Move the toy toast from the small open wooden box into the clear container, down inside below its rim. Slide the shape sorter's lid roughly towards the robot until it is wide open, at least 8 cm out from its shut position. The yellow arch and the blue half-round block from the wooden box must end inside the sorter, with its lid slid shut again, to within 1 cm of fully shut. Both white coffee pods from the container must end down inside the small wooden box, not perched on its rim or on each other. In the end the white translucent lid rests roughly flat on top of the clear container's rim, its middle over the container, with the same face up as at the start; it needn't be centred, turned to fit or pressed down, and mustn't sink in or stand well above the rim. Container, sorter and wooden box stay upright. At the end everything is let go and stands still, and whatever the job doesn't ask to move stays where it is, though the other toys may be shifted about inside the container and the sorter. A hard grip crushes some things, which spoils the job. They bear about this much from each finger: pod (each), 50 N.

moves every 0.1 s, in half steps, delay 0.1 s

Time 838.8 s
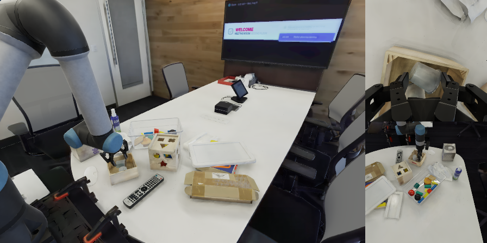C528 R413651434514599510573483566053

R516438503499496502508
R529404507499494502500
R569378519498486501500
R604362528496480501500
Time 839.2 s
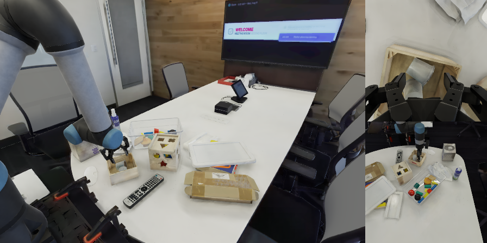C528 R415645434513599510572484567062

R645370540493472502500
R673382549491466502500
R696404555491462503500
R710420558491458503500
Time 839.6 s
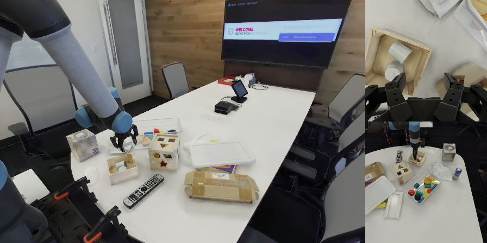C528 R430631439512599508565486575062

R720438561491456503500
R724452562493456504500
R726466562493454504500
R728478563493454504500
